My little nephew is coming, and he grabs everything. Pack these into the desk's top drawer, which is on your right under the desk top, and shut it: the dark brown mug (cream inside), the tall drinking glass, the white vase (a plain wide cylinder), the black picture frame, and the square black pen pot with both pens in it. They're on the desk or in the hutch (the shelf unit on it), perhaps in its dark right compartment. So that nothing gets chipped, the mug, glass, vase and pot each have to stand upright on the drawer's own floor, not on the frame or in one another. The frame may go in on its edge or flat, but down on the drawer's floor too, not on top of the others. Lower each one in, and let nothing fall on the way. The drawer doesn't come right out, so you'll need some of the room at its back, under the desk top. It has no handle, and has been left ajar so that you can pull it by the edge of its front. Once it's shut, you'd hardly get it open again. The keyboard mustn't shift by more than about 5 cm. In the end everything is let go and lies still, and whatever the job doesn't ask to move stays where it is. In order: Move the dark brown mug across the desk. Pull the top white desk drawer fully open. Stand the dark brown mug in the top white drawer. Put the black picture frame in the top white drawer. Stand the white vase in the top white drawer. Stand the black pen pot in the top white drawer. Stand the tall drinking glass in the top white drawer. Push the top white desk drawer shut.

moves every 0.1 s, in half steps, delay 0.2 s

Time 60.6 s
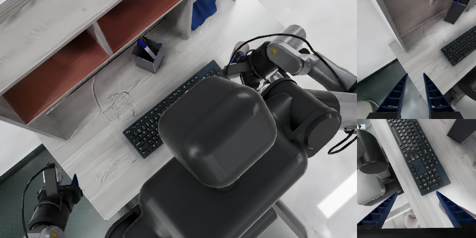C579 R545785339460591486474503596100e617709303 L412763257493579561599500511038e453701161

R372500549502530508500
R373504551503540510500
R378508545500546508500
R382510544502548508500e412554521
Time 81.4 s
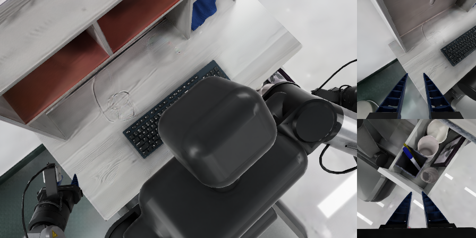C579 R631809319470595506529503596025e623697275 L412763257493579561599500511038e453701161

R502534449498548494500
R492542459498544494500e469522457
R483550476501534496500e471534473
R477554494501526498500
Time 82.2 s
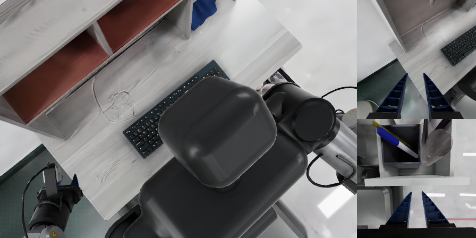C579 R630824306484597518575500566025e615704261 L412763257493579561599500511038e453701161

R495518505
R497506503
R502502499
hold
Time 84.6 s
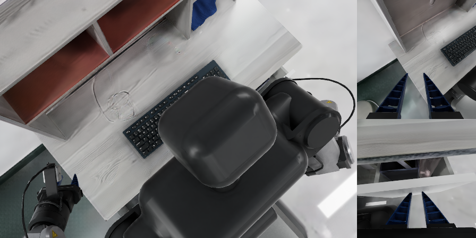C579 R595830346461572557582499557025e598727272 L412763257493579561599500511038e453701161

R455498552511504509500
R459496547505502505500
R467496536e505500511
R471496531e510498512
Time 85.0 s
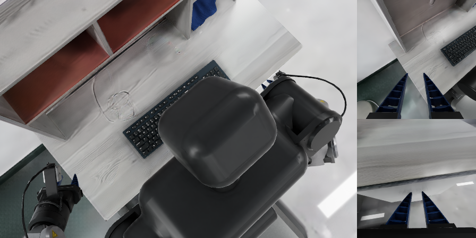C579 R588831354459565564584500555025e593732277 L412763257493579561599500511038e453701161

R479496523
R487498518
R487496520
R485496521
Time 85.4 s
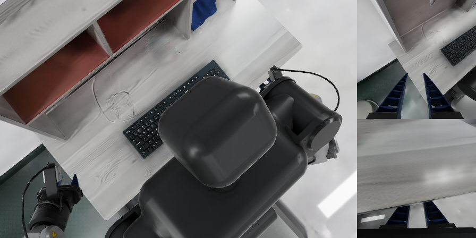C579 R584831359459565564584500554025e593732278 L412763257493579561599500511038e453701161

R490496515
R493496510
R494494508
R494494508
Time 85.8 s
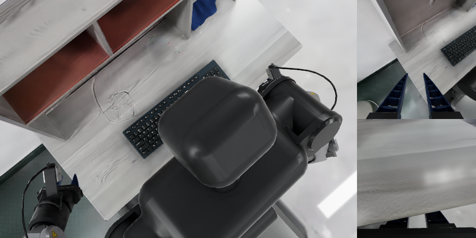C579 R582831361459565564584500554025e593732279 L412763257493579561599500511038e453701161

R494494508
R494494508
R494494508
R494494508
R507490494
R521484479
R542480457
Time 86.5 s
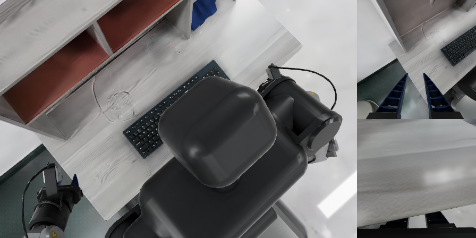C579 R582831361459565564584500554025e593732278 L412763257493579561599500511038e453701161

R557478438
R565466429
R568454426
R562450434
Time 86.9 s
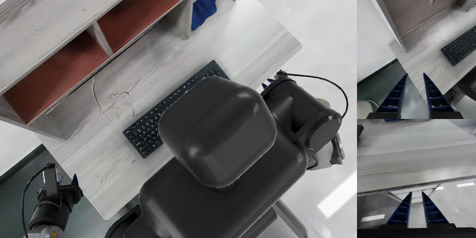C579 R589826352457564564583500555025e596729272 L412763257493579561599500511038e453701161

R554450443e532450451
R542456457e529454463
R536466459
R523474473
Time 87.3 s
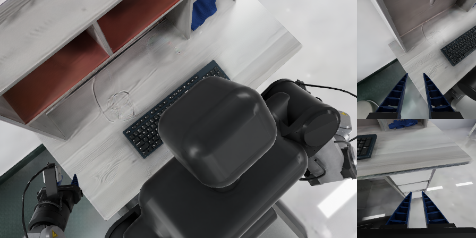C579 R600816340458563565584500554025e601721262 L412763257493579561599500511038e453701161

R519480480
R510488491
R505494496e508490498
hold
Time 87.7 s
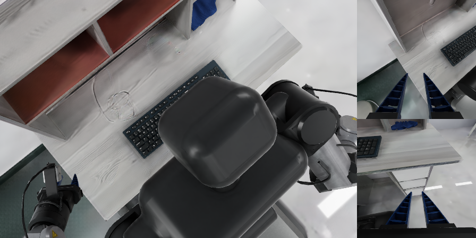C579 R605812335458564564584500555025e604716259 L412763257493579561599500511038e453701161

hold
hold
hold
hold
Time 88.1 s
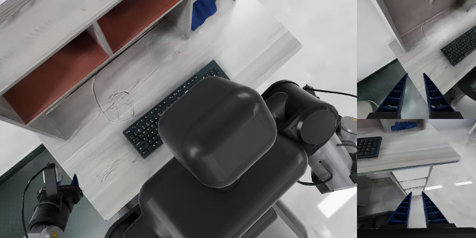C579 R605811335458564564584500555025e604715258 L412763257493579561599500511038e453701161

hold
hold
hold
hold
hold
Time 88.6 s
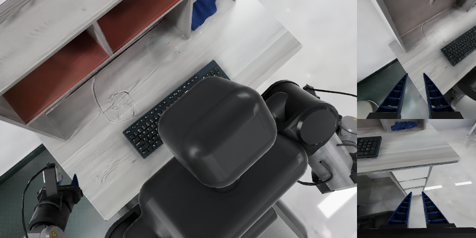C579 R605811335458564564584500555025e605715258 L412763257493579561599500511038e453701161

hold
hold
hold
hold
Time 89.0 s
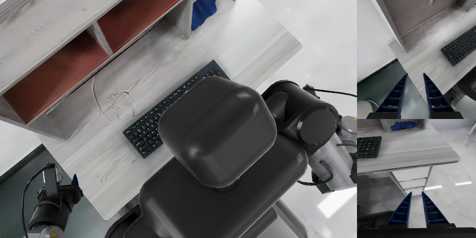C579 R605811335458564564584500555025e605715258 L412763257493579561599500511038e453701161

hold
hold
hold
hold
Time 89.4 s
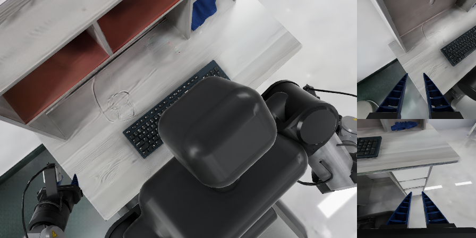C579 R605811335458564564584500555025e605715258 L412763257493579561599500511038e453701161

done
